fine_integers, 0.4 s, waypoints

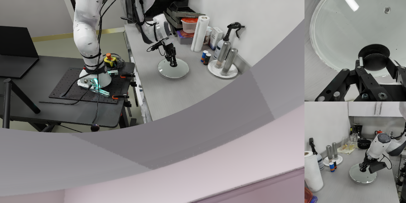R 490 251 76, 38 -16 -91, 39 92 0, 45. Camera 440 -747 795, -7 63 -77, 99 11 0
49004,25118,7593,5429,26652,-1140,4523

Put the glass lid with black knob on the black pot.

56985,10507,15874,5231,26617,-1210,482
